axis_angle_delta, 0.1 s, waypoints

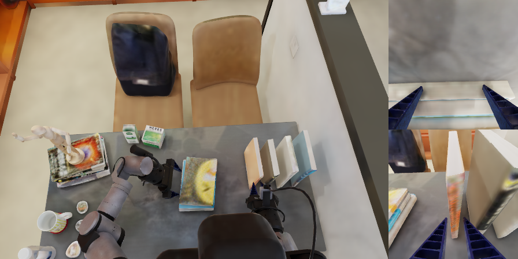R 326 -218 124, 90 0 -44, 0 -100 1, 29. L 378 111 21, -7 -50 -87, 99 -13 0, 103. Camera 80 57 1268, 41 -2 -91, -6 -100 0

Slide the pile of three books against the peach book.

right position: -1.9 0.3 -0.3; rotation: 0.81 0.26 -0.53 0.6; gripper: 3.1
left position: 0.3 -1.3 0.1; rotation: 0.14 0.06 -0.99 0.4
